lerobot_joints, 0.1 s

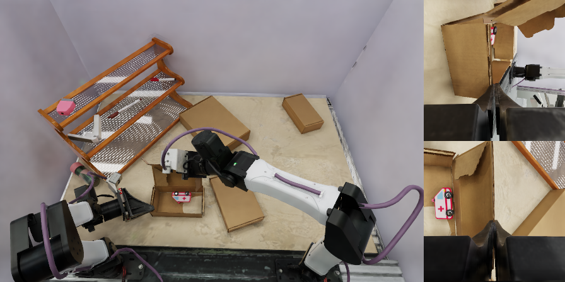R joints 54 96 76 -18 -11 -42, 275 85 179, 31 73 -61, 90 -1 44, 1. L joints 28 78 14 -14 76 -3, 177 213 59, 49 -84 -24, -2 -28 96, 0. Camera -89 -3 856, 56 1 -83, 3 -100 0
{"right_j1.pos": 53.9, "right_j2.pos": 95.8, "right_j3.pos": 76.0, "right_j4.pos": -18.1, "right_j5.pos": -10.5, "right_j6.pos": -41.7, "right_grip.pos": 2, "left_j1.pos": 28.4, "left_j2.pos": 78.1, "left_j3.pos": 13.6, "left_j4.pos": -14.0, "left_j5.pos": 75.9, "left_j6.pos": -2.8, "left_grip.pos": 0}

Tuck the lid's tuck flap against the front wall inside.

{"right_j1.pos": 50.7, "right_j2.pos": 100.4, "right_j3.pos": 80.4, "right_j4.pos": -20.8, "right_j5.pos": -16.1, "right_j6.pos": -42.5, "right_grip.pos": 0, "left_j1.pos": 28.3, "left_j2.pos": 77.7, "left_j3.pos": 13.4, "left_j4.pos": -14.1, "left_j5.pos": 72.7, "left_j6.pos": -2.4, "left_grip.pos": 0}
